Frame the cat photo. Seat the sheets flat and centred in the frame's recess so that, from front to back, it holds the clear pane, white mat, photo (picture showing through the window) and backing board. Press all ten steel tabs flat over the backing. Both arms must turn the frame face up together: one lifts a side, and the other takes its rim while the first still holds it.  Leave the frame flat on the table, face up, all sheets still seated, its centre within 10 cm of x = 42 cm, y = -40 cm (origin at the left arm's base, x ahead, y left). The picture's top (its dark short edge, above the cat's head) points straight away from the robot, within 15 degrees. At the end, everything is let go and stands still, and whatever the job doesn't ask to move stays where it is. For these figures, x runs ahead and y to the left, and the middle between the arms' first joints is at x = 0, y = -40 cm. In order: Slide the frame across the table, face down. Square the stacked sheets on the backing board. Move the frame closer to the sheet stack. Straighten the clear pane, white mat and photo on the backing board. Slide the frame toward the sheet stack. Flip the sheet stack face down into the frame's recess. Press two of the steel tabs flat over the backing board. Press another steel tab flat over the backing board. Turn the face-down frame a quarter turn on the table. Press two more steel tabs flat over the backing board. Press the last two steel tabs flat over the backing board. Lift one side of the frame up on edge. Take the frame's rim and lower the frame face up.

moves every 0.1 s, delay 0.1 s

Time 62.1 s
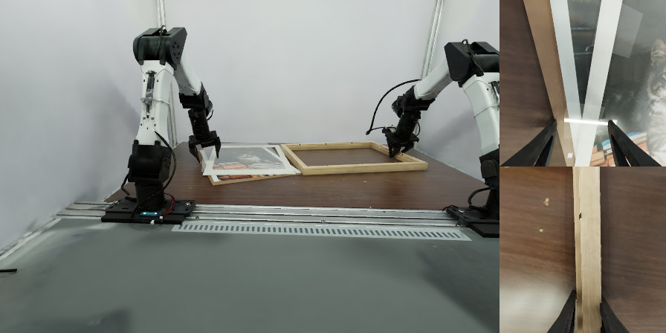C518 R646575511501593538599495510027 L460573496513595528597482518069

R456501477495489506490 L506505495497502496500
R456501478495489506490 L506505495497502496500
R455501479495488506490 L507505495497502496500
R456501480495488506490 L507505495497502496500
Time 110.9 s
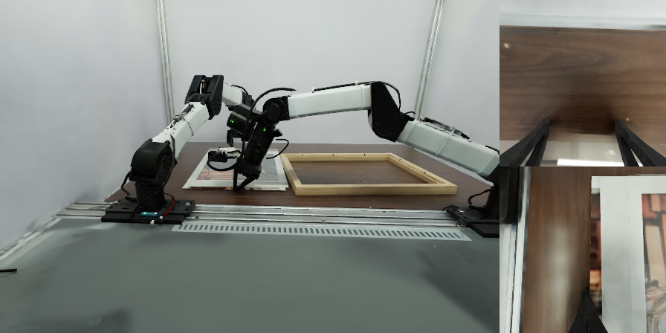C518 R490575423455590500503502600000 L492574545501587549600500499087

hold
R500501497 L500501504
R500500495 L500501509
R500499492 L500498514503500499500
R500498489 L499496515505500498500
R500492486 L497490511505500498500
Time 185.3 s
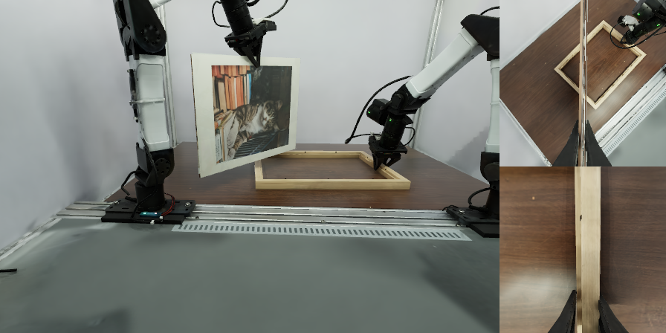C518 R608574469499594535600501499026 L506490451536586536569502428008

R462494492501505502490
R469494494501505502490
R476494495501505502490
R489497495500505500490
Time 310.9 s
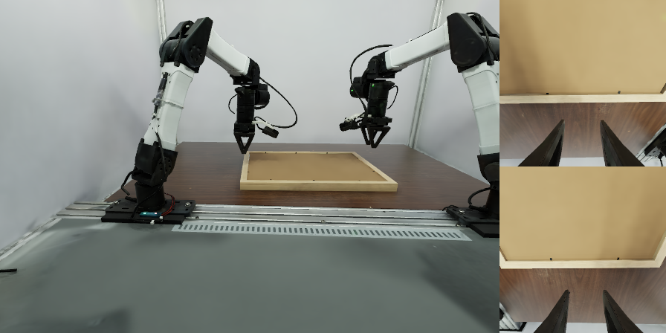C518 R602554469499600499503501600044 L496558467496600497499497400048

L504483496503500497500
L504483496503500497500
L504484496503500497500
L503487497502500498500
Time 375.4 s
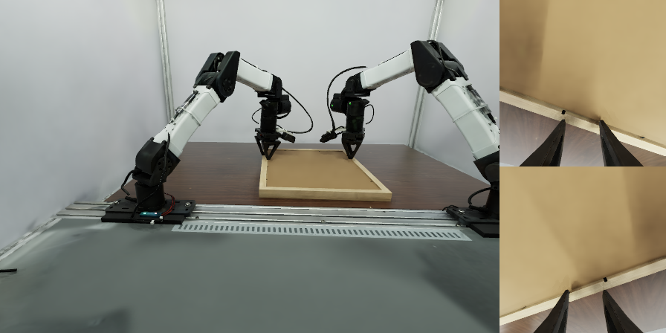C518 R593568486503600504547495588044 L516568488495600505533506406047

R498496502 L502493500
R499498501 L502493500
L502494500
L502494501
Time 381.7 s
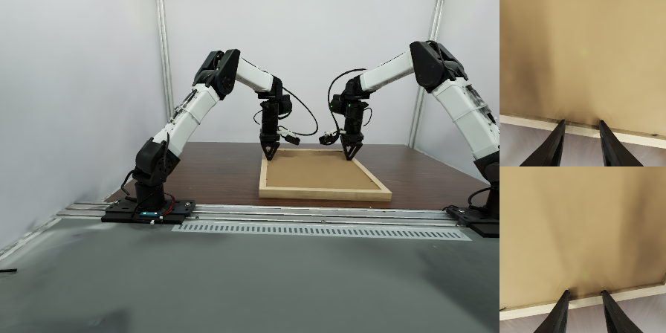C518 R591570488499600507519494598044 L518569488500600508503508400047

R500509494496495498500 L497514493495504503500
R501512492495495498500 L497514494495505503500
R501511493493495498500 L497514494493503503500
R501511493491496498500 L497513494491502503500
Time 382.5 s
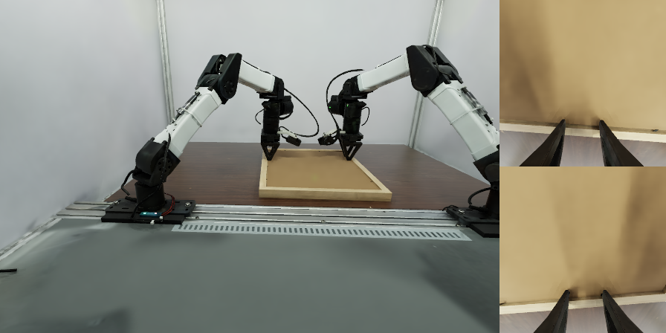C518 R590570488501600501512499599044 L519569488497600504495503400047

R502512491490501500500 L497513493489497501500
R502512491491501501500 L497513493490496500500
R502512491492501501500 L497514493492496500500
R502512491492501501500 L497514493492496500500
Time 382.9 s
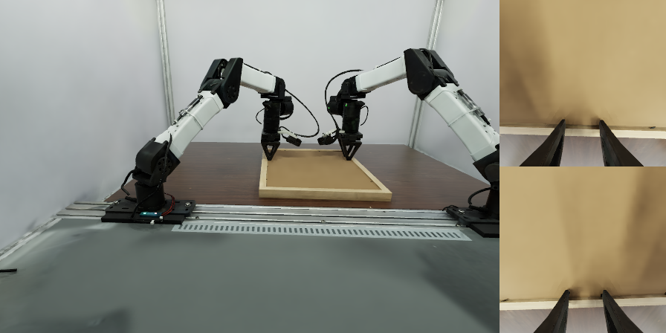C518 R590570488501600499512501599044 L519569488497600501495501400047

R501512491493501501500 L497514493492496500500
R502512491493501500500 L497514493493497500500
R502512491493501500500 L497514493493497501500
R502512491493501500500 L497514494493497501500
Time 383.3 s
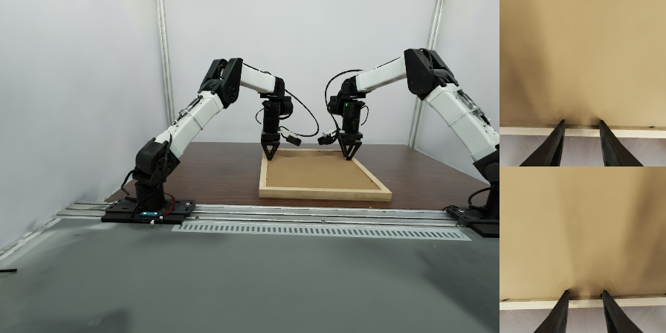C518 R590570488501600499512501599044 L519569488497600500496500400047

R502512491493501500500 L497514493493497501500
R502512491493501500500 L497514494494497501500
R502512491493501500500 L497514494494497501500
R502512491493501500500 L497514494494497501500
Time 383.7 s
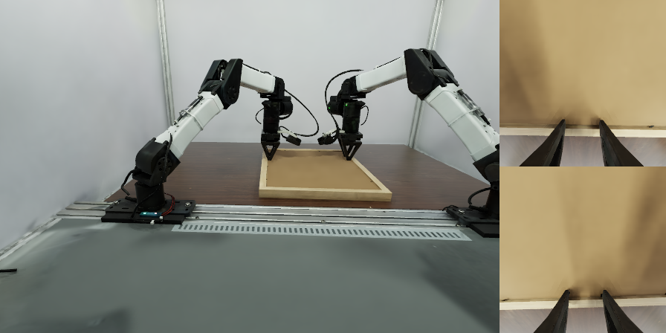C518 R590570488501600499512501599044 L519569488498600499496499400047

R502512491493501500500 L497514494494497501500
R502512491493501500500 L497514494494497501500
R502512491493501500500 L497514494495497502500
R502512491493501500500 L496514494495497502500
R501504494496499501500 L498505496498499500500
R499496496500496501500 L499497498501501499500
R499490496499496501500 L499491498
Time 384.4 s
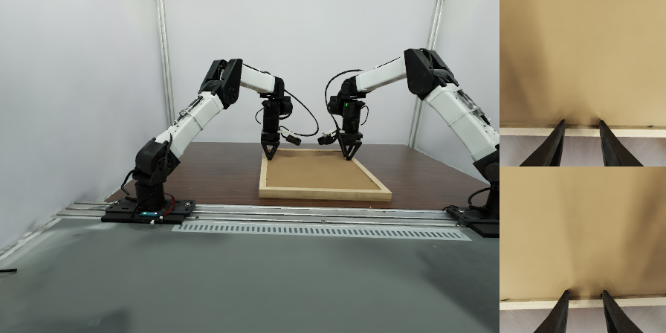C518 R590570488501600499511501599044 L519569488498600499496499400047

R499484496499497501500 L499485498
R500478497 L499479498
R500471497 L499472498
R498472484 L499473487
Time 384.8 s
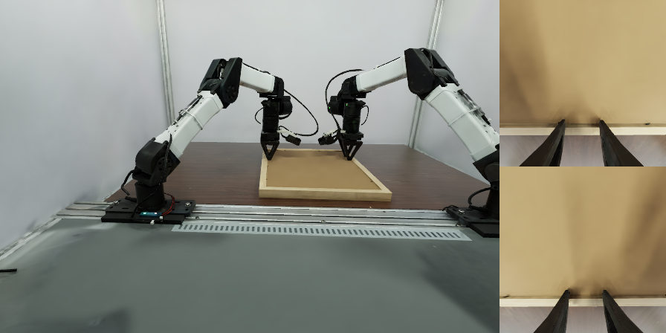C518 R591569487501600497508503600044 L518568486497600497495496400047

R496476471501501502500 L501477476503499498500
R497479467501502502500 L501480473504498498500
R492475462503502503500 L504476468506498496500
R487475465505503505500 L510477469508497494500
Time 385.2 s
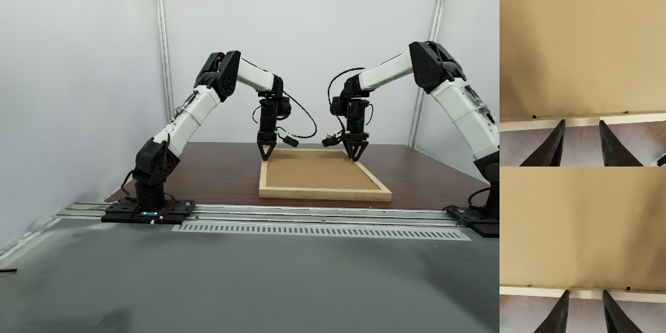C518 R593568476504600492507507599044 L515568477493599492494492401047

R487477472506504505500 L511476475508496493500
R487475471507505505500 L512476475508496493500
R486477475507505506500 L514477479509495492500
R487478475507505506500 L511477479509495493500
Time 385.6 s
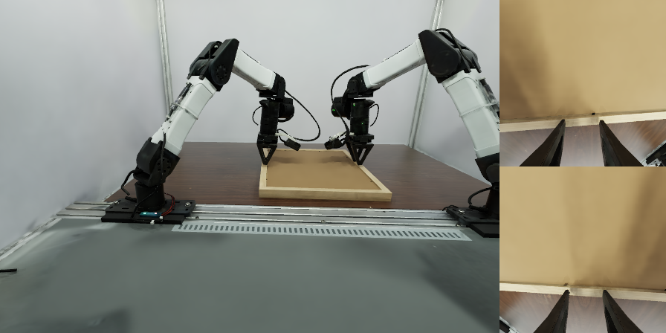C518 R592569464505600491508508599044 L514568466492599492494491401047

R487476486508504506500 L512476487509495493500
R487476492508505506500 L513477493509496492500
R488478493507505506500 L513478497509495492500
R490480491506504505500 L511478496509496492500
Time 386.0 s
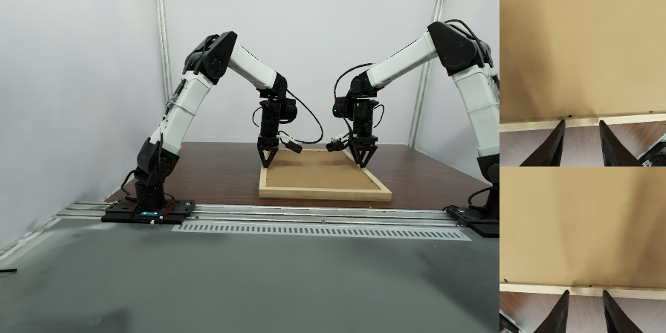C518 R591568458504600493509507599044 L514568459492599492496492400047

R490480491506503505500 L512477497509496492500
R489479494507503506500 L512477498508497492500
R489479496507503506500 L512477500508497492500
R490481500506504506500 L512479503508497492500
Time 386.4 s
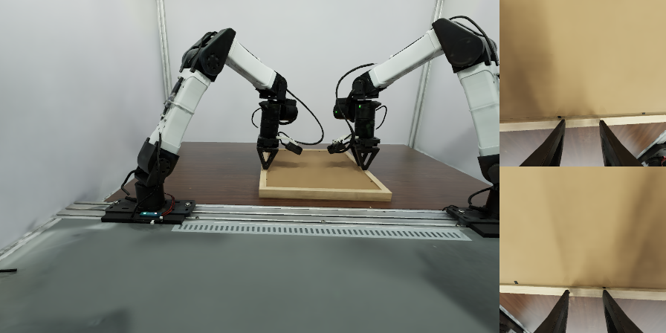C518 R591568454505600493509506599044 L514568456492599492496492400047

R490483503506503506500 L512481505508497492500
R491486505506503505500 L513483506508497493500
R491487504505503505500 L513485506508497493500
R491486505505503505500 L513485506508497493500
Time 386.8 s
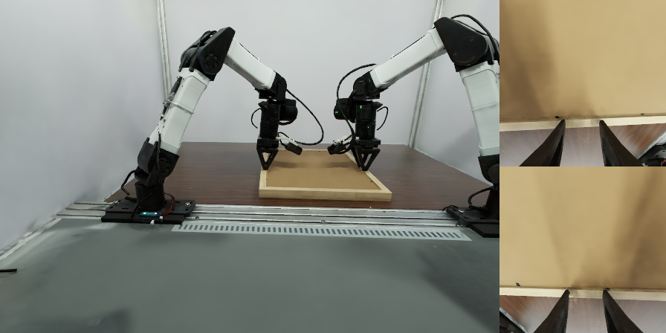C518 R591569453504600494510506599044 L514568456493599493497493400047

R490485505505502505500 L512484506507498493500
R491485504505502505500 L511484505507498494500
R491485504505502505500 L511484505507498494500
R491485504505502505500 L511484505507498494500
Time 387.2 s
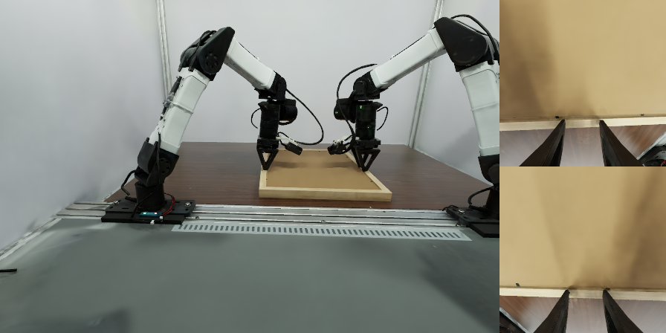C518 R591569453504600494511506599044 L514568456493600494498493400047

R491485504505502505500 L510484506507498494500
R491485504504502505500 L508485506506499495500
R493487503504501504500 L503490505504499497500
R496491502502501502500 L500497504
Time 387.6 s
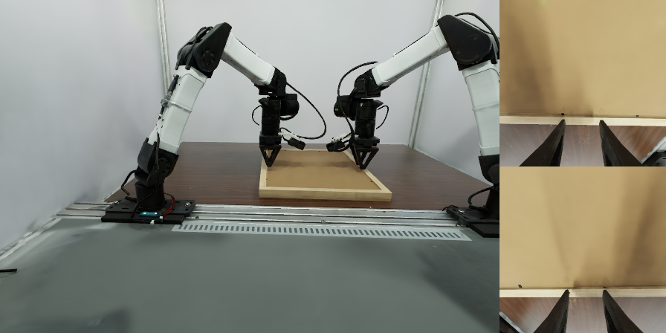C518 R589566454500600497512503599044 L517564457500600499498499400047

R499496502 L498502502
L498503501
L498503501
L498503500
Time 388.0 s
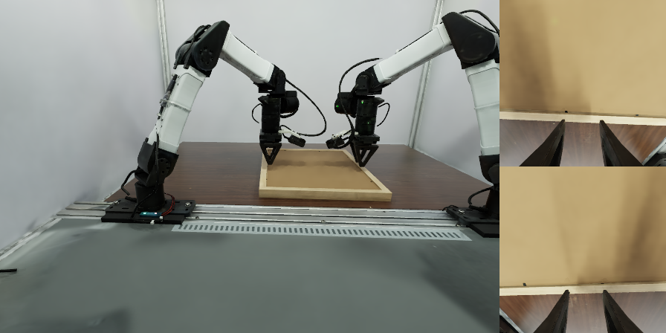C518 R588565454499600498512502599044 L517564457500600500499500400047

L498503500
L499503500
L499503500
L499503500
L499503500
L499503500
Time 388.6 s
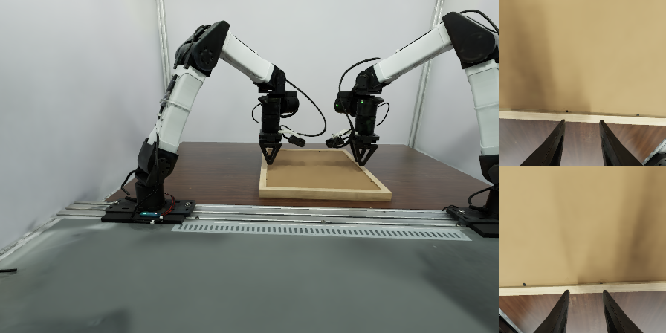C518 R588564455499600499512501599044 L517564457499600500499500400047

R501502499 L499503500
R501502499 L499502500
R501501499 L500502500
hold
R501502499
R501502499
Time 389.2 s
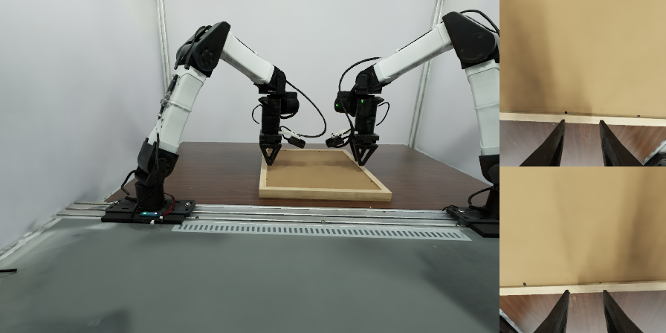C518 R588564454499600499512501599044 L517564457499600500499500400047

R501502499
R501502500
R500506500 L501503500
R500511500499499500500 L501508500500501500500
R500513500 L501511500
R500514501 L500514499
R500513501 L499514499
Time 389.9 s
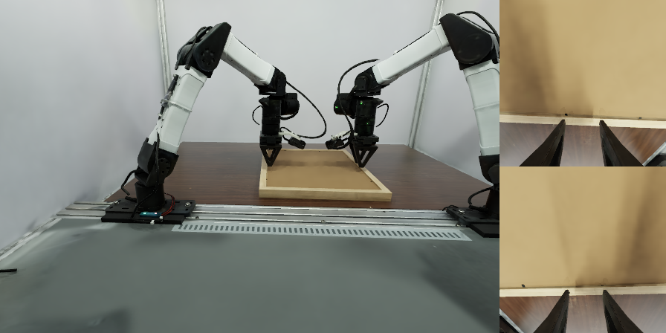C518 R588566454500600498512502599044 L517566457499600500499500400047

R500514500 L499512499
R502515497499500500500 L499511499499500500500
R503517496497500499500 L498511498498500501500
R503515495 L497510497
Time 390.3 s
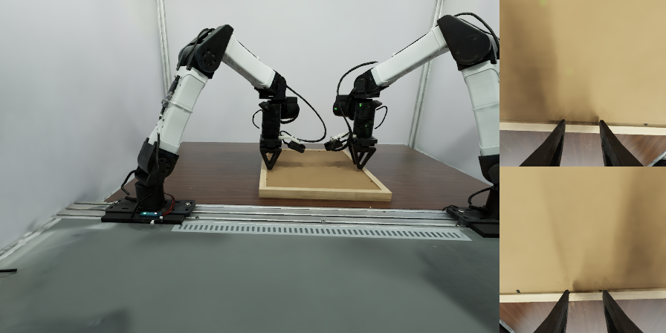C518 R588568455500600498512502599044 L517568457498600499499499400047

R504514495497501499500 L497510496497500501500
R504513494496501500500 L496511495496499502500
R504514494495501500500 L495512494495499502500
R505515493495501499500 L495513493494499502500
R504515492495501499500 L496513494495499502500
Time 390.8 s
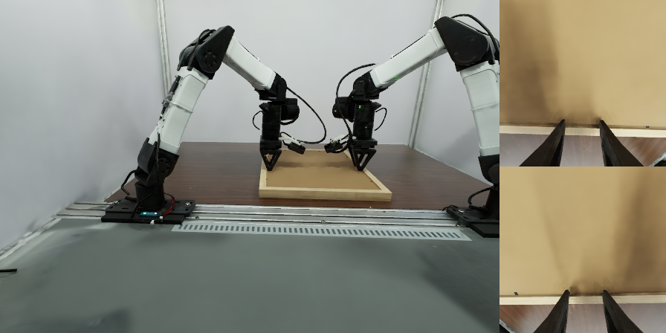C518 R588569455500600497512503599044 L517569457498600499499499400047

R503515492495501499500 L496512494495499502500
R504515492495501499500 L495512494495499502500
R504515493495501499500 L495512494495499502500
R504515493495501499500 L495512494495499502500
R504515493495501499500 L495511494495499502500
R504515492495501499500 L495511494495499502500
R504514492495501499500 L496511494495499502500
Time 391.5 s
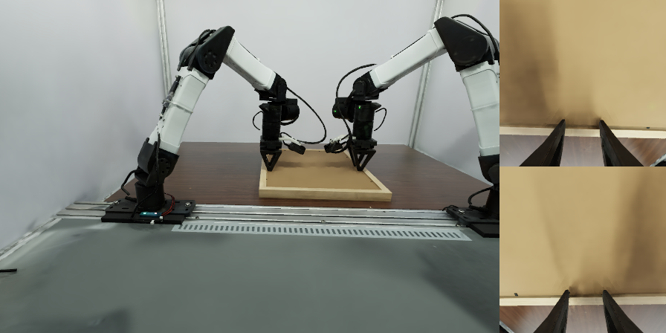C518 R587569455499600497512503599044 L517569457498600499499499400047

R505513492495501499500 L496512494495499502500
R506510492496501499500 L495511494495499502500
R506510492496501499500 L495511494495499502500
R506510492496501499500 L495511494495499502500
R506510492496501499500 L496511494495499502500
R506510492496501499500 L495512494495499502500
R506510492496501499500 L495511494495499502500
R506510492496501499500 L495511494495499502500
R506510492496501499500 L495511494495499502500
R506510492496501499500 L496511494495499502500
R506510492496501499500 L495511494495499502500
R504502495499499499500 L497503496498500501500
R503495498502498500500 L499495499501502499500
R503488498502498500500 L499488499
R504481498 L499481499
R504469498 L499469499
R504457498 L499457499
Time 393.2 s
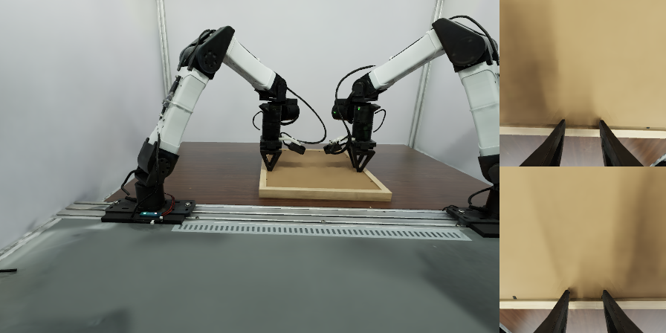C518 R588570454500600495512505599044 L517569457497600498499498400047

R502458500503499501500 L501460500
R500463504505499502500 L501468500502501498500
R501472503505499502500 L499477499502501498500
R501477503505499502500 L500479499502501497500
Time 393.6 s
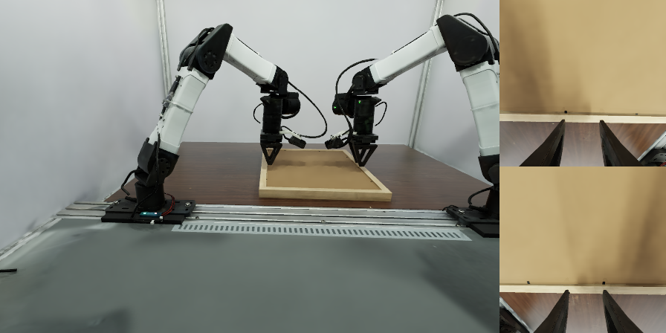C518 R588565453502600493512507599044 L516564457495600497499497400047

R500478505506499503500 L502479501503501496500
R499478506506499503500 L503479502504501496500
R499479506506499503500 L504480502504501496500
R498485505505499502500 L504484503503501496500
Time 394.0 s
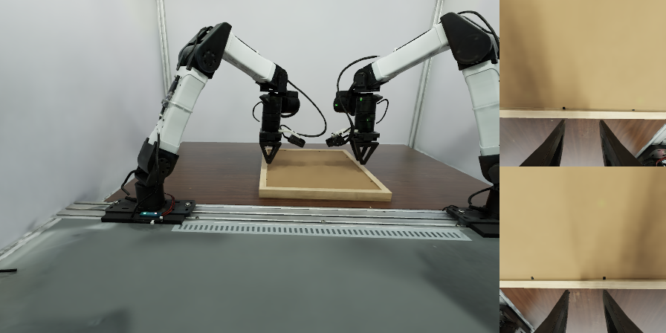C518 R588561453500600496512504599044 L516561457497600498499498400047

R499494503 L502491502
hold
R501504501 L500504499
R501504500 L500504499
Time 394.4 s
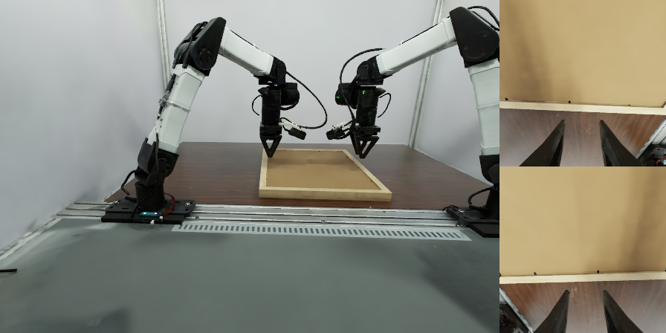C518 R588558454498600499511502599044 L517558457500600500498500400047

R501504500 L500504500
R500504500 L500504499
R500504500 L500504500
R500503500 L500504499
R500503500 L499504500
R500503500 L500504499
R500503500 L500504500
R503489499500501501500 L500504499
R506474498500502503500 L499504500
R506467498501503504500 L500504500
R512462497503506509505 L511501491
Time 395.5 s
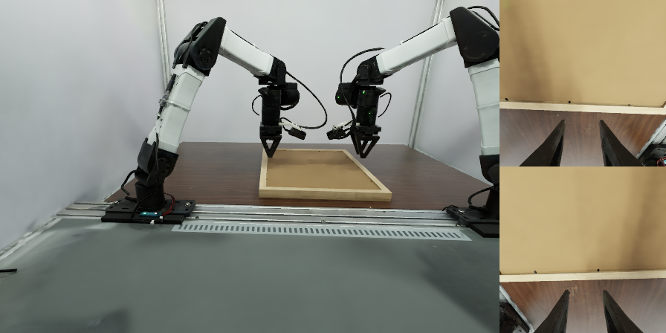C518 R589557454499600498512502599044 L517558457500600500498500400047

R517461494505508514505 L523499481
R518465491505509515500 L529495478
R520471488504510516500 L537491473
R517476490504509517500 L536489473
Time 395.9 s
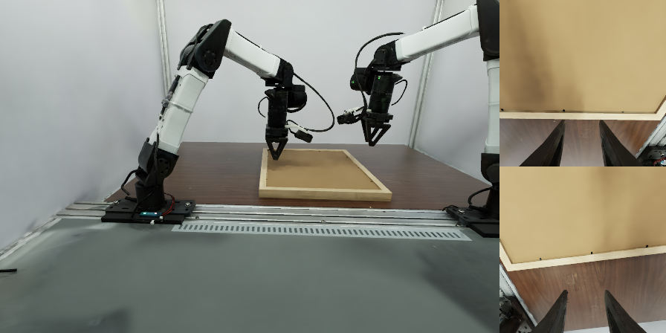C518 R596546454489599504522498598048 L524558452499600500494500400047

R514482490503509516500 L531490476500496500500
R514479493505509518500 L531491474500495501500
R513476494506509519500 L531491472499495501500
R511478494506508519500 L529491475500495501500
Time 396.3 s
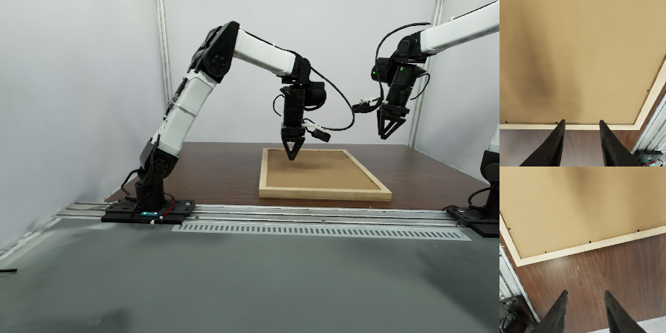C518 R603541452477597509532499595048 L536556445500600500494500400047

R512476495506509519506 L530493473499495500500
R510477494506508519506 L530495472499495499500
R509479494506507518500 L528495474499496498500
R506478494506507519500 L530498472499496495500
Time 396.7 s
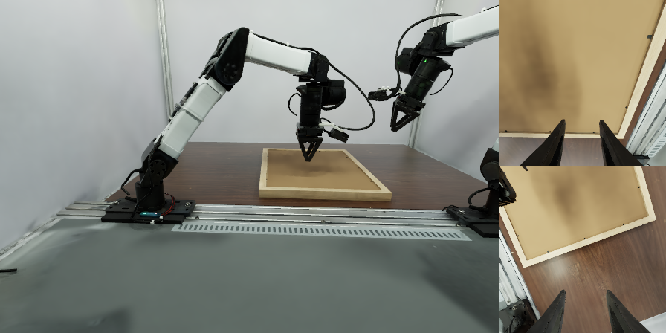C518 R610534451465592517543499590054 L546555437501600501494501400047

R503477494507507519500 L532498470499496493500
R500478495507506519500 L532498473499496492500
R496477495508507519500 L538499473499497490500
R493476495510508519500 L542500473499497489500
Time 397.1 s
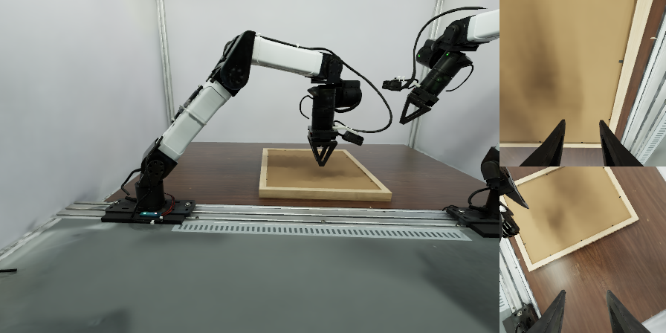C518 R614529449455586526551500586054 L553556429504600500493500400047

R490477496510507518500 L540499475499497489500
R487476497511508518500 L542499473499497488500
R484474500511509519500 L543498472499497488500
R484477501510509518500 L541497475499497488500
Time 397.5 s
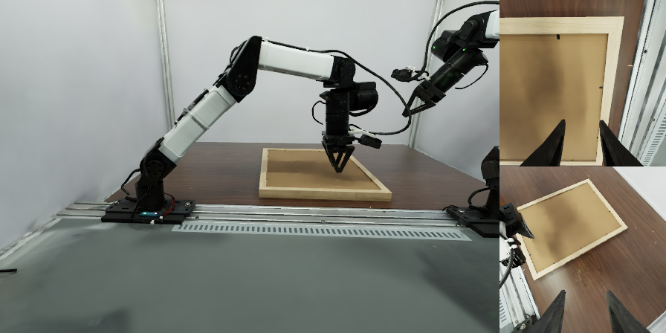C518 R612523447448577538558499582054 L563558421511599499493500400047

R483475501510509519500 L542498475499497488500
R481475501510509518500 L537499476499497489500
R480477501510507517500 L535498479499497489500
R483479502509506515500 L529497483499497490500
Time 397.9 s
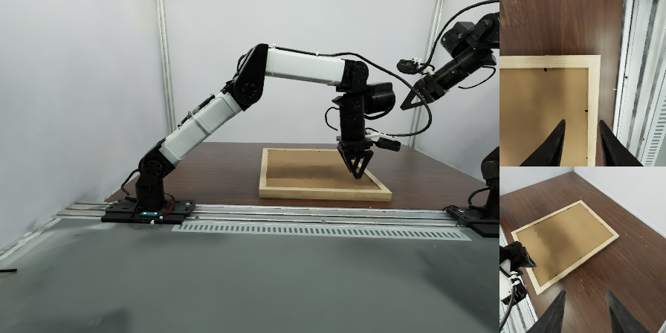C518 R609518445443566549565500576054 L573560414519598499492500400047

R489485505506504511500 L522500489499497492500
R493490506504503508500 L517502494499497493500
R494494506503501505500 L514505496499497494500
R494496504502500504500 L511505496499497496500
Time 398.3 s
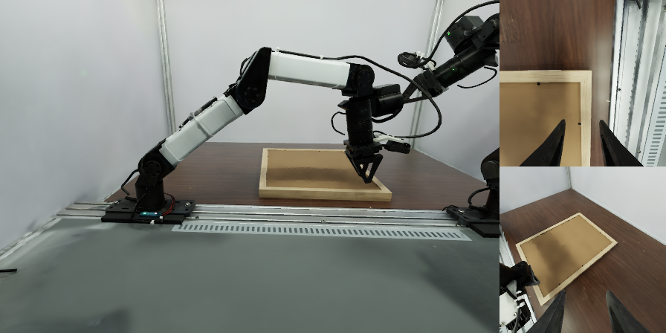C518 R608515446441561553568502573054 L577561412523597499493501400047

R494496503502500504500 L508507496499497497500
R494497503502499504500 L507507496499498497500
R495497502502499503500 L506509496499498497500
R496497501502499502500 L505510496499498498500
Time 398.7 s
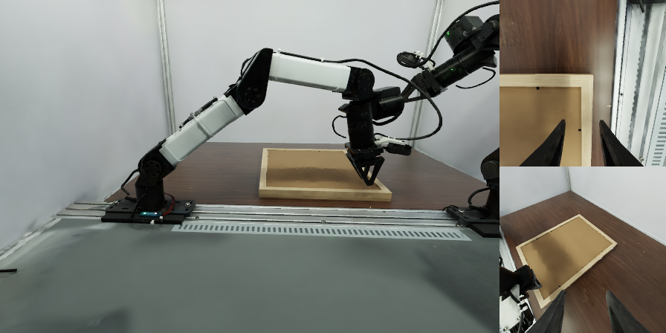C518 R607515447440559554568502573054 L577564412523597499493501400047

R497496500 L506507496499498497500
R498497499 L507502496499498496500
L506502496499498497500
L506498496499498497500
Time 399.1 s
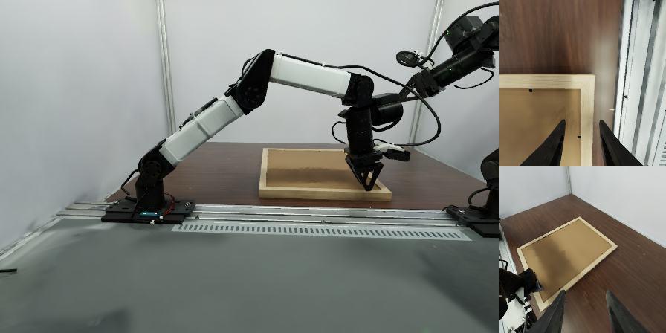C518 R606514447439558554568502574054 L577567412523597499493501400047

L506496496499498497500
L506496496499498497500
L506496496499498497500
L506496496499498497500
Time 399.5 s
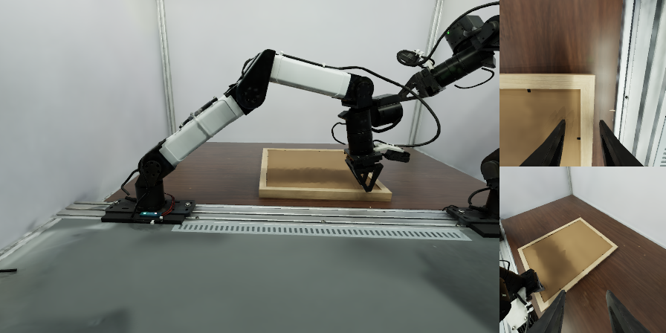C518 R606513447438557554567502574054 L578567412523597499494500400047

L504496496
L503497497
L501497499
L500497501
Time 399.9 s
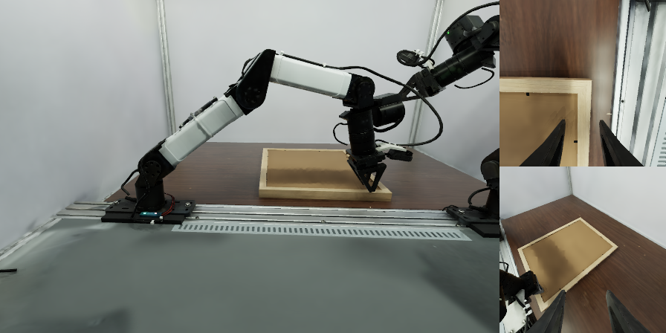C518 R606513447438557554567502574054 L579566411525597498495500400047

L499498501
L499498501
L499498501
L499498501
L499498501
L499498501
L499498501
L500498501
L500497501
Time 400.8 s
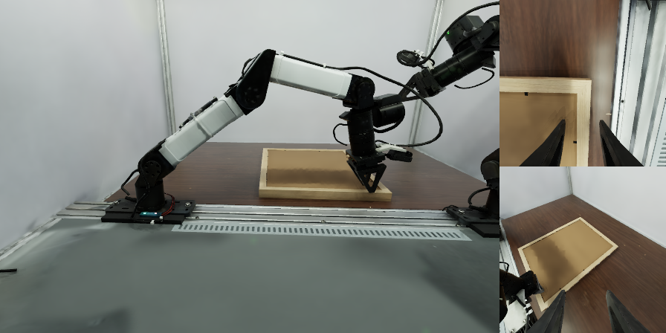C518 R606514447439558554567503574054 L579567411525597498495500400047

L501496501
L501496501
L501496502
L501496501
L501496501
L501496501
L501496501
L501496501
L501496500
L501496500
L501496500
L501496500
L501496500
L501497500
hold
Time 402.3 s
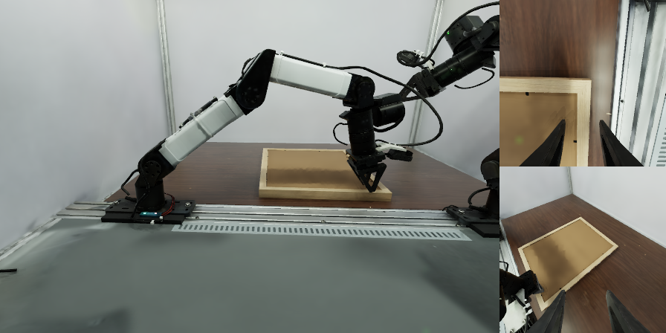C518 R606514446439558554567502574054 L579566411525597498495500400047

hold
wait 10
L499506499
L499511498
L499514498
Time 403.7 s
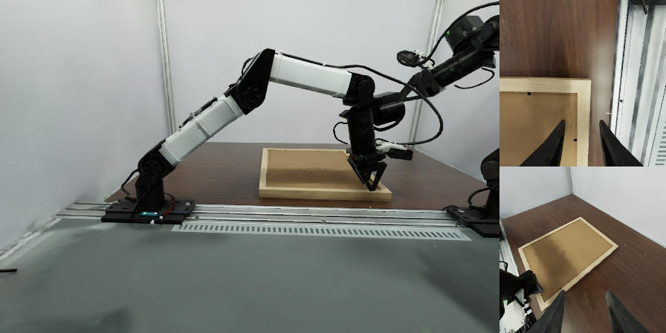C518 R606514446439558554567502574054 L579566411526597499495500400047

L499517499
L498517499
L498515499500500502500
L497513499500500502495
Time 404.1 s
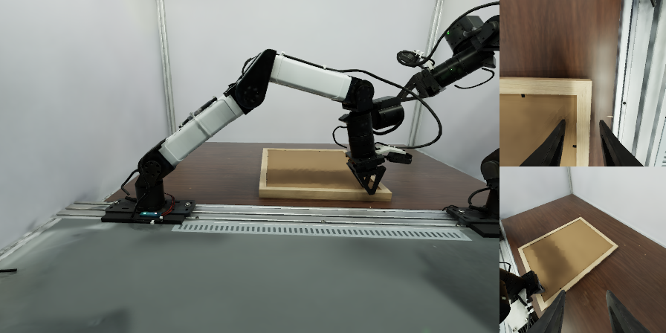C518 R606514446439558554567502574054 L579569411525597498495500400047

L498510499500500502495
L498510499500500502462
L498510499500500501465
L498510499500500501479
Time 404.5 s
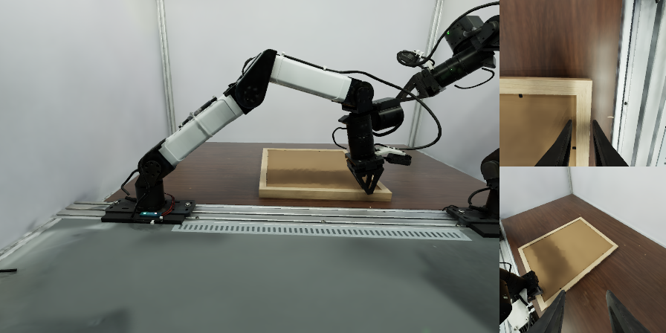C518 R606514446439558554567502574054 L579569411525597498495499400018

L498510499500500502491
L498510499500500502491
L498510499500500502491
L499506500501500501490
L501503500501500500490
L502500500501500499490
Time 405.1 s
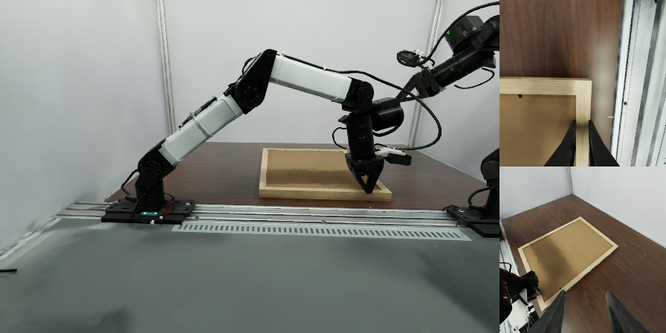C518 R606514446439558554567502574054 L579569411525597498495499400018

L503497500501500498490
L503497500
L503497500
L503497500
L503497500
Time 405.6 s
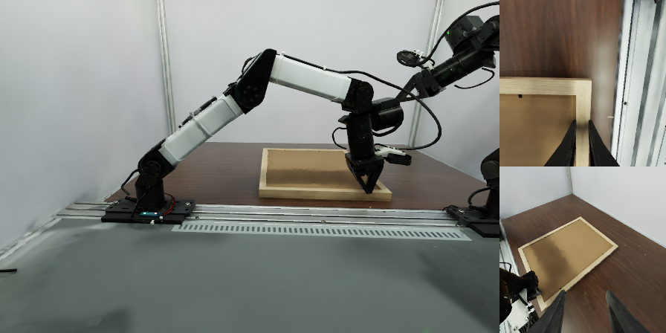C518 R606514447439558554567502574054 L579569411525597498495500400018

L503497500
L503497499
L503497499
L503497499
L503498499
L503497499
L503497499
L503498499
L503498499
L503490500500500496490
L504483500500500494490
L503474500499500491490
L501466501499500488490
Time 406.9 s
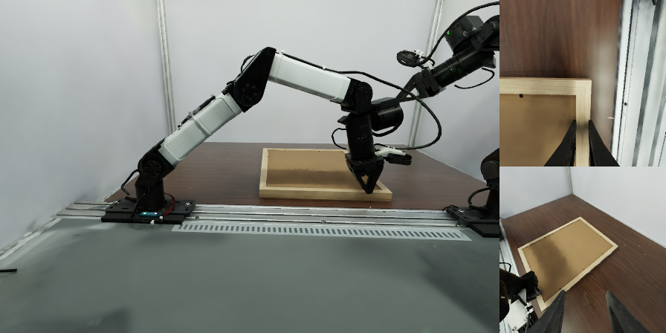C518 R606514447439558554567502574054 L579569411527596500495501400018

L501453502498500484490
L503442505498499480490
L506435508497499477490
L508433512498499476490
